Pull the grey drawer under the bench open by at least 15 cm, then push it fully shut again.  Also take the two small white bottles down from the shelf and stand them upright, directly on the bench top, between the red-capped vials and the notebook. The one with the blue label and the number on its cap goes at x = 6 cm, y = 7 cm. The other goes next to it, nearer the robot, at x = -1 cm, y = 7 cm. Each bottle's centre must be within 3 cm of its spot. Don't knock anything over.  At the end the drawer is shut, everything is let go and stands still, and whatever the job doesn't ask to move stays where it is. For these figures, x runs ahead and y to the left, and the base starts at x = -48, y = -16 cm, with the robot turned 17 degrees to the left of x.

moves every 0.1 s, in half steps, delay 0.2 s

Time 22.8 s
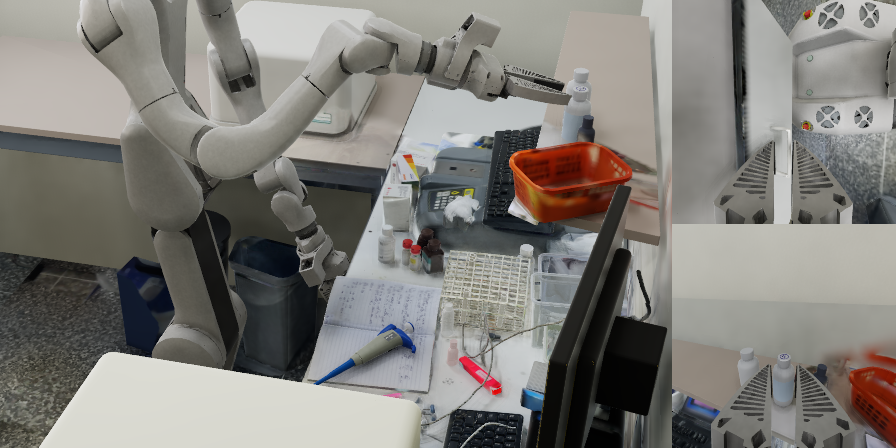C532 R600690660595530503503499400040e453706634 L509874744542590488412543521029e451722785 E500530

R529494499 L472442528496486499500
R527494502 L467440525494484499500
R516492500500500500495 L465440525494482499506
R506492501500500500495 L469438524491480498506
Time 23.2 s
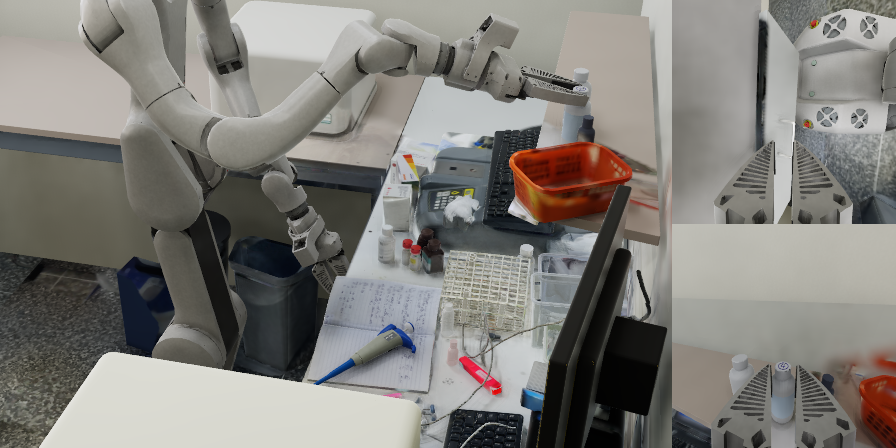C532 R607690659595530502503499400040e456703635 L505862746544589488412546514029e443718799 E500530

R500494502500500498490 L472442521489480499500
R500496500500500500490 L468442522489480499505
R501498498500500500490 L470438520489480499500
R500498498500500500490 L467442518489480499500
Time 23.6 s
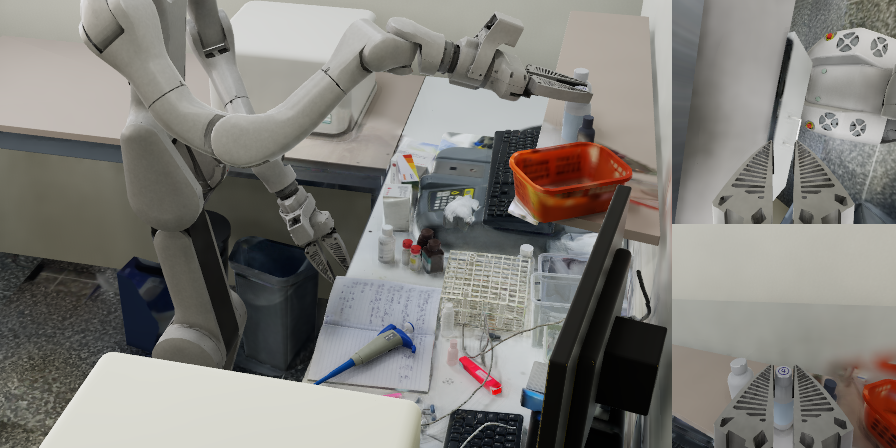C532 R609690660595530502503499400029e458702636 L502848748548587487412548498035e434714809 E500530

R500498498500500500490 L470442520487480499500
R500498498500500500495 L468440520487480499500
R500498500500500498495 L467444518490482500500
R500494500500500498495 L466444514488482501507
